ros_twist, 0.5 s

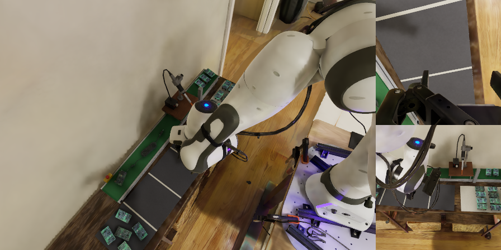R 485 163 138, 6 24 -97, -95 31 2, 81. Camera 311 430 993, 27 -43 -86, -85 -53 0

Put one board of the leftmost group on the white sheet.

twist: {linear: {x: -0.003, y: 0.037, z: -0.001}, angular: {x: 0.00, y: 0.01, z: 0.03}}
gripper: {position: 0.081}
